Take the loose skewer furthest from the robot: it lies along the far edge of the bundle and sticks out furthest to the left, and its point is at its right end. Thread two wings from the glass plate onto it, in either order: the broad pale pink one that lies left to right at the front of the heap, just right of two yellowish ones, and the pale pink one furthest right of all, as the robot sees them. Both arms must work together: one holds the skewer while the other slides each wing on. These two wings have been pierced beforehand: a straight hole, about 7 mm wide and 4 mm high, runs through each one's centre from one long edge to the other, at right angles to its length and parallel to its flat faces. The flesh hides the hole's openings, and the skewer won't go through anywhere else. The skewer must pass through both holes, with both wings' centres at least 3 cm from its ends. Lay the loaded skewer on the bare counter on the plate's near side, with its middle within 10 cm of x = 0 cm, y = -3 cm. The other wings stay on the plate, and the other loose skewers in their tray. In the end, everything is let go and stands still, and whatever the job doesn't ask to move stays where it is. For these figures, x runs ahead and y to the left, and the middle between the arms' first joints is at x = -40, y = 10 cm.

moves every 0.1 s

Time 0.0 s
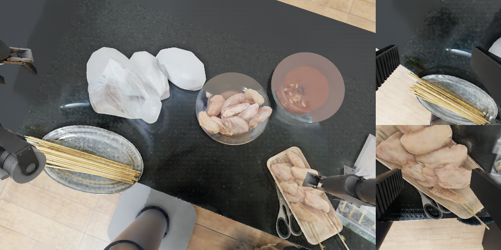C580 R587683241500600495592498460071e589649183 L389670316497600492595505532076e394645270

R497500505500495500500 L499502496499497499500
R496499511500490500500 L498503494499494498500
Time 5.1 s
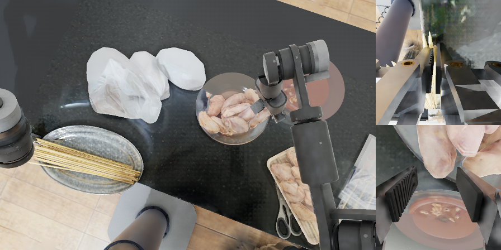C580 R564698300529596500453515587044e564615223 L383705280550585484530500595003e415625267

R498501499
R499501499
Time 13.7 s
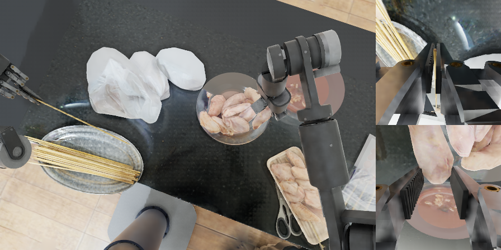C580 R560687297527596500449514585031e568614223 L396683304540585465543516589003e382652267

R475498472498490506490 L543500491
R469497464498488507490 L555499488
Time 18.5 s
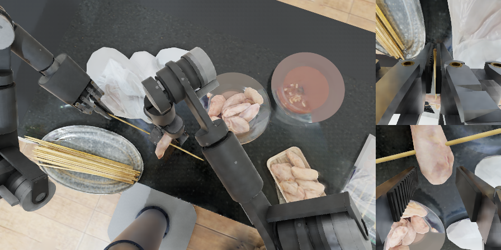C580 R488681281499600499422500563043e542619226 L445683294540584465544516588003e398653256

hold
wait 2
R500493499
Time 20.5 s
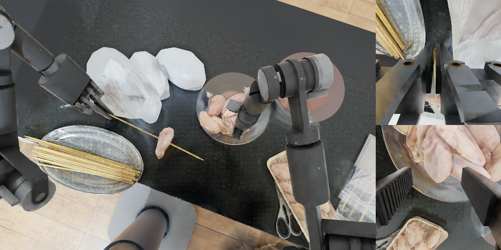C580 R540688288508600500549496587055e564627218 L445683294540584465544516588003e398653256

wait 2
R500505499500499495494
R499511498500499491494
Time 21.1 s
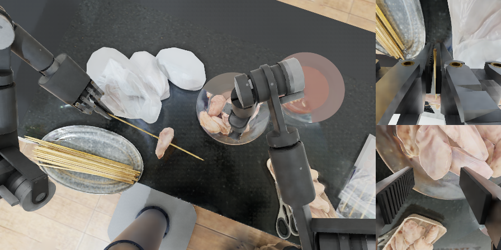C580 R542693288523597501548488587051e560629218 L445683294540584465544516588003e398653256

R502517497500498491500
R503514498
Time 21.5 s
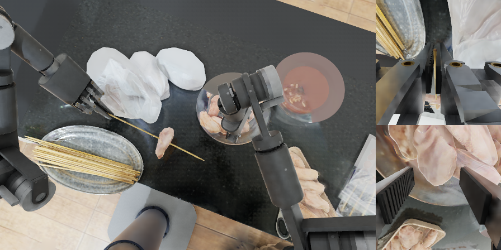C580 R542698288528596502546485588051e559631218 L445683294540584465544516588003e398653256

R502506499
R501502499
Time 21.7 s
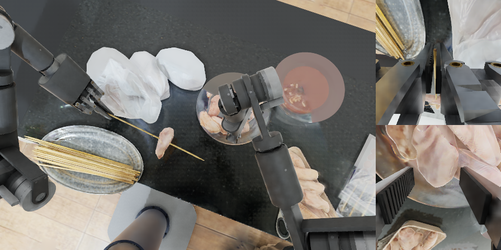C580 R542699287528596502546485588051e559631217 L445683294540584465544516588003e398653256

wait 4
R501501500
hold
R501502500
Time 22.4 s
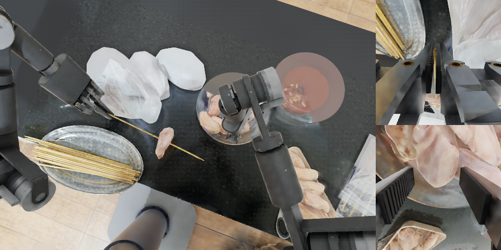C580 R543700287528596502546485588051e559631217 L445683294540584465544516588003e398653256

hold
R501502500
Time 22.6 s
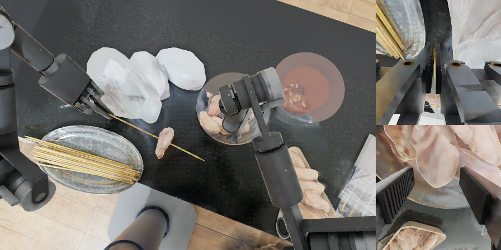C580 R543700287528596502546485588051e559631217 L445683294540584465544516588003e398653256

R501502500
R501503500
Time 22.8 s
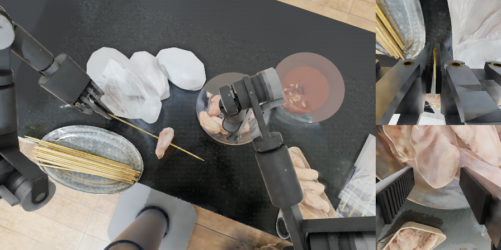C580 R543700287528596502546485588051e559631217 L445683294540584465544516588003e398653256

R501503500
R501502500
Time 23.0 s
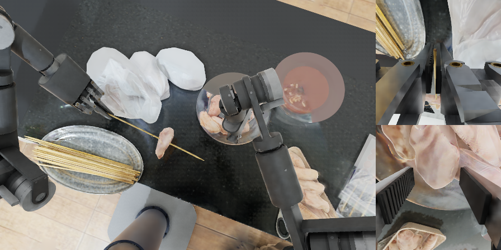C580 R543701287528596502545485588051e559632217 L445683294540584465544516588003e398653256

R500500500
hold
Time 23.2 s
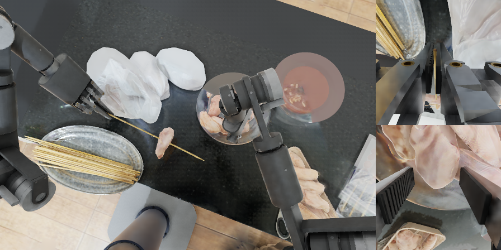C580 R543701288528596502545485588051e559632217 L445683294540584465544516588003e398653256

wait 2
R500500500500500500495
R500500500500500500495
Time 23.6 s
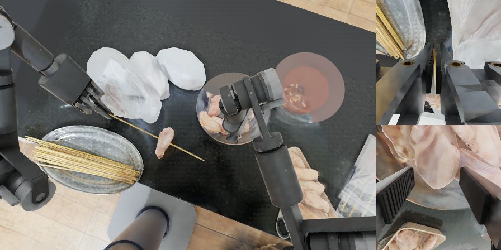C580 R543701287528596502545485588050e559632217 L445683294540584465544516588003e398653256

R500500500500500500495
R500500500500500500493
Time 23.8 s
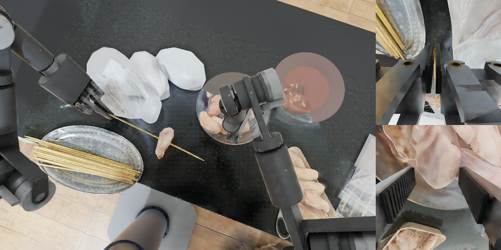C580 R543701287528596502545486588049e559631217 L445683294540584465544516588003e398653256

R500500500500500500495
R500500501500500500493
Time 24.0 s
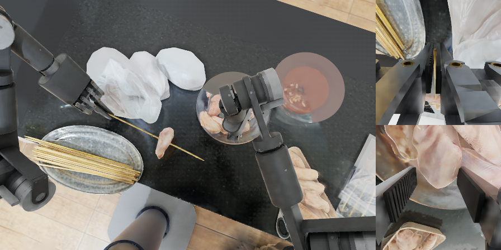C580 R543701287528596502545486588046e559631217 L445683294540584465544516588003e398653256

R500501500500500500493
R500501500500500500495
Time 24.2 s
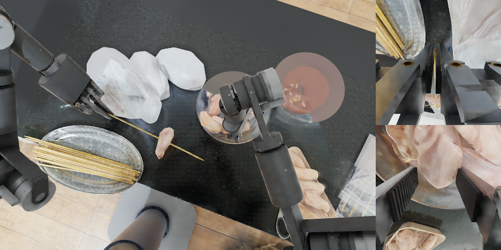C580 R543701288528596502545486588043e559631217 L445683294540584465544516588003e398653256

R500500500500500500493
R500500500500500500495
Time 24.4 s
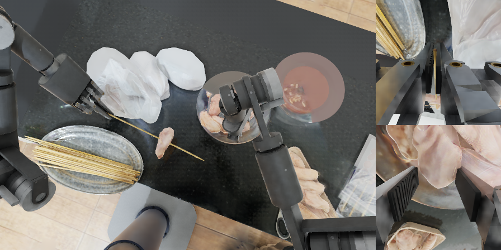C580 R543701288528596502545485588041e559631217 L445683294540584465544516588003e398653256

R500501500500500500495
R500495500500501500493
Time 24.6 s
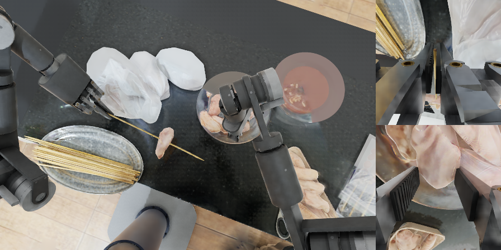C580 R543701288528596502545485588039e559631217 L445683294540584465544516588003e398653256

R499488501501501501495
R499482502501500501493
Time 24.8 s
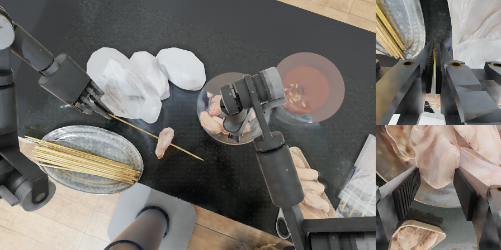C580 R543699287528596501546486588038e559631217 L445683294540584465544516588003e398653256

R500479502500500500495
R500476502500500500495
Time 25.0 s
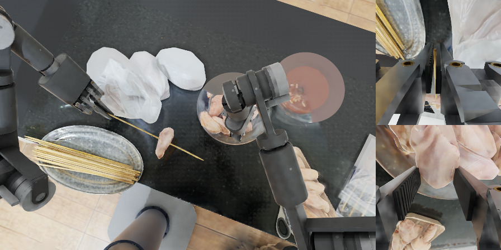C580 R544694287528596501546486588038e560629218 L445683294540584465544516588003e398653256

R500473502501500500507
R500484502
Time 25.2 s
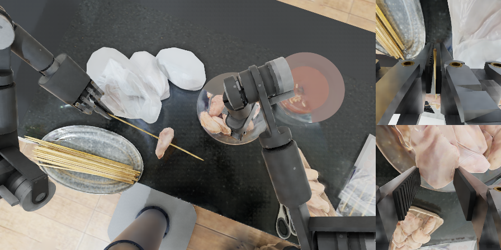C580 R543689287528596501546486588038e560627219 L445683294540584465544516588003e398653256

R500495502
hold
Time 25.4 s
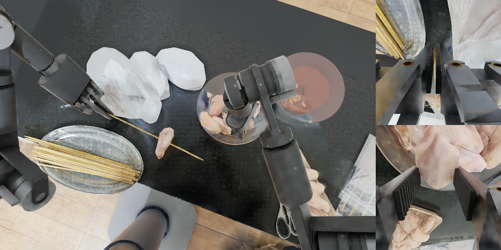C580 R543689288528596502546485588038e560627219 L445683294540584465544516588003e398653256

hold
R498499496498494499500
R496499492497489498500
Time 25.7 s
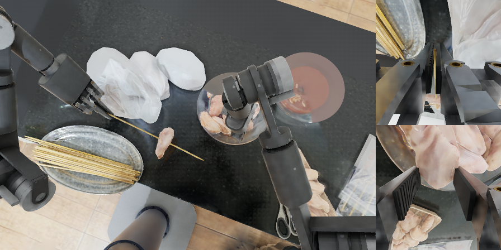C580 R543688286528596501541487590038e561627219 L445683294540584465544516588003e398653256

R493497485495479496500
R489494479492468494500
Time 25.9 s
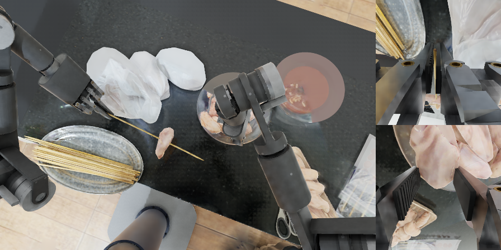C580 R541688282531595502521491597038e562627219 L445683294540584465544516588003e398653256

R486492473490460492500
R484492469489455491500
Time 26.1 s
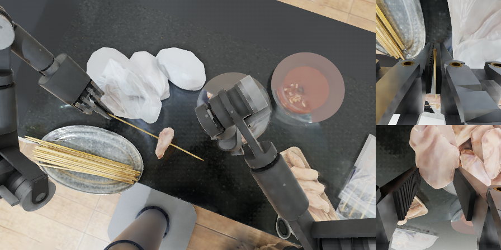C580 R537686276535594505488499599038e564626218 L445683294540584465544516588003e398653256

R484491468489454491500
R484491468489453491500
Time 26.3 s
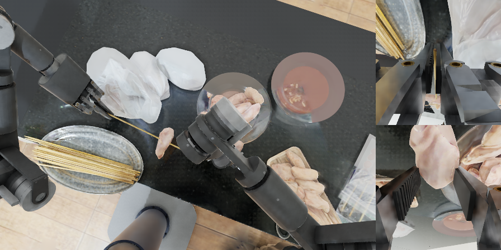C580 R533684269538592510454510588038e567625218 L445683294540584465544516588003e398653256

R485492471490456492500
R486493474490460492500
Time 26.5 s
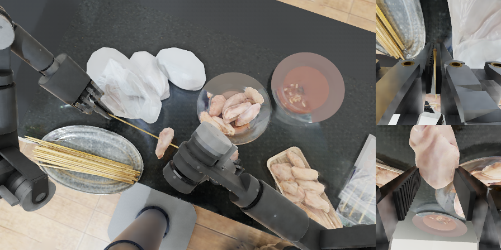C580 R530683263539591515429519567038e568623218 L445683294540584465544516588003e398653256

R485494484493472494500
R483495493497484497500
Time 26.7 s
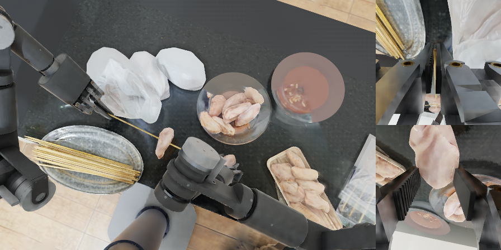C580 R528682260540590518419525553038e568621219 L445683294540584465544516588003e398653256

R484497501499493499500
R486499507
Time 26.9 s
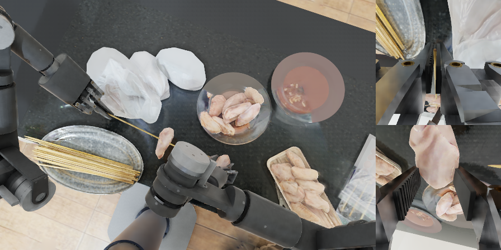C580 R524681260539590519417526549038e566620220 L445683294540584465544516588003e398653256

R491500505
R497500501
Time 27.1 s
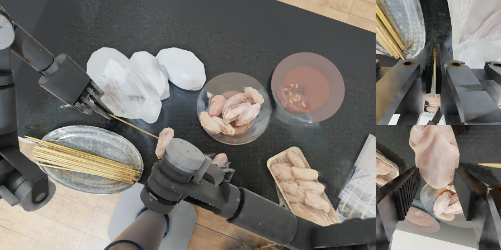C580 R523681261539590519417526549038e565620221 L445683294540584465544516588003e398653256

hold
hold
R497499501501500503500
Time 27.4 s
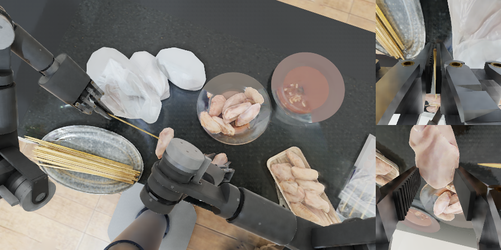C580 R522681261539590520417525549038e565620221 L445683294540584465544516588003e398653256

R494498501501501505500
R492497504501501503500
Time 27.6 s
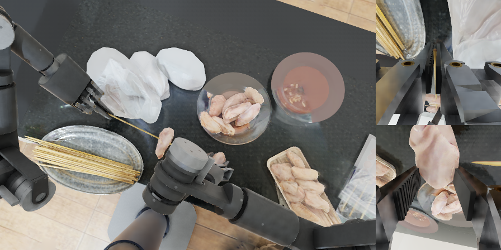C580 R521681261536591520416522550038e565620221 L445683294540584465544516588003e398653256

R489497508
R488499507
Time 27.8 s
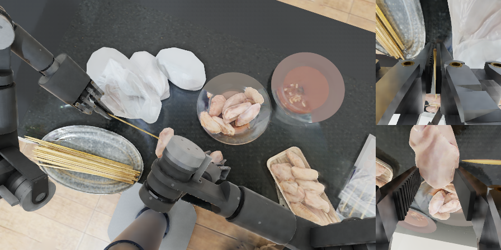C580 R519680263536591520416522550038e563620221 L445683294540584465544516588003e398653256

R487500505
R487500505
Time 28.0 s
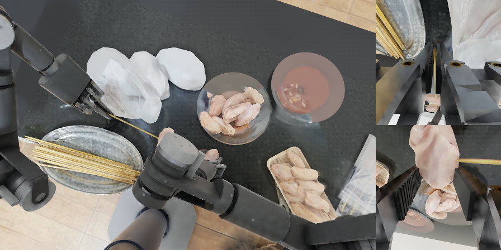C580 R516680264535591520416521550038e561620222 L445683294540584465544516588003e398653256

R487500505
R485500506e487494506
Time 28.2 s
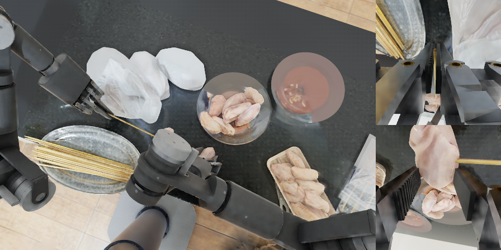C580 R514680265535591520416521550038e558619223 L445683294540584465544516588003e398653256

R483500508e484493507
R479499511
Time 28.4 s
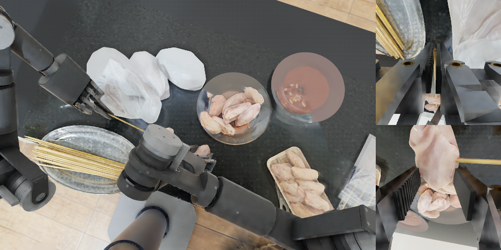C580 R510681267536591520416522550038e554618225 L445683294540585465544516588003e398653256

R474500511
R476499510
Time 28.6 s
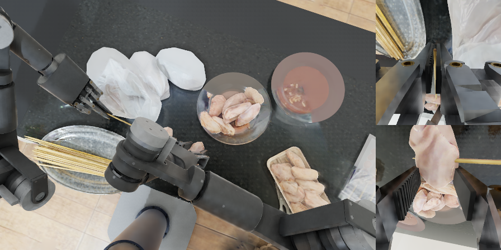C580 R506681269536591519417523550038e550617226 L444684294539585465543517589003e397654257

R481499508
R489499504
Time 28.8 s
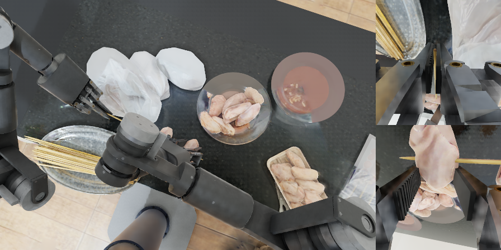C580 R503681271536591519417522550038e546617226 L444684294539585465543517589003e397654257

R496499501
hold
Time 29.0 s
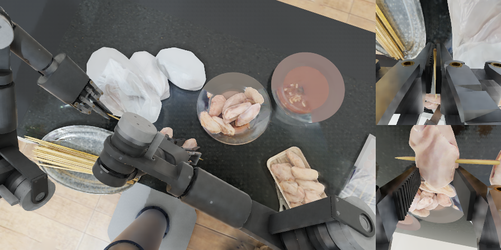C580 R502681271536591520416522550038e546617227 L444684294540585465544517588003e398654257

hold
hold
R500500500500499500518
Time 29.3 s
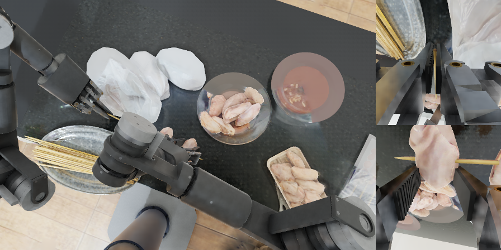C580 R502681271536591520416522550039e546617227 L444684294540585465544517588003e398653257

R500500500500499500518
R500500500500500500514
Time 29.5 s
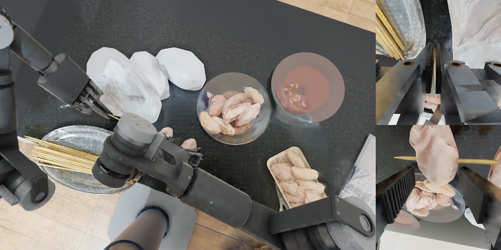C580 R502681271536591520416522550050e546617227 L444684294540585465544517588003e398653257

R500500500500500500506
hold
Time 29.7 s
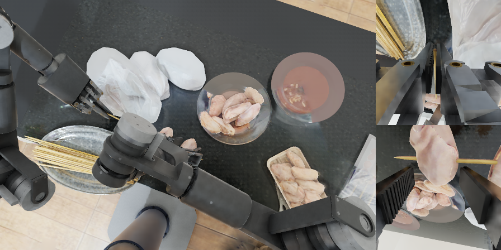C580 R502681271536591520416522550051e546617227 L444684294540585465544517588003e398653257

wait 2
R497493497
R495487495
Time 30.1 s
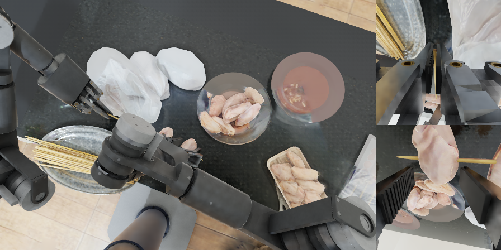C580 R502679270536591520416522550051e546616227 L444684294540585465544517588003e397654257

R499480493499501501500 Le484505506
R504474492 Le479506508
